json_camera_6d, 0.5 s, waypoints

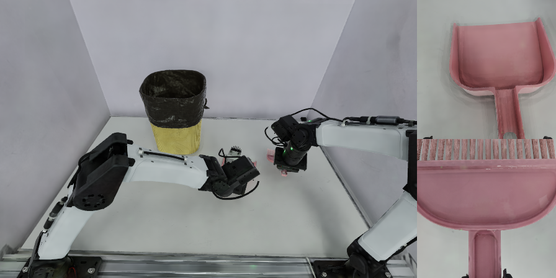R 279 107 736, 7 50 86, 97 18 -19, 21. L 75 135 713, 19 5 98, 95 26 -19, 79. Camera 655, 2 -76 -65
{"right": {"position": [0.279, 0.107, 0.736], "rotation": [0.252, -0.844, 0.473, 0.965, 0.183, -0.187], "gripper": 0.021}, "left": {"position": [0.075, 0.135, 0.713], "rotation": [0.263, -0.965, 0.001, 0.947, 0.258, -0.193], "gripper": 0.079}}

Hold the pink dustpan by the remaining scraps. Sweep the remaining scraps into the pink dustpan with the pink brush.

{"right": {"position": [0.160, 0.098, 0.751], "rotation": [0.303, -0.853, 0.425, 0.951, 0.243, -0.191], "gripper": 0.000}, "left": {"position": [-0.042, 0.101, 0.684], "rotation": [0.527, -0.840, 0.128, 0.802, 0.442, -0.402], "gripper": 0.080}}
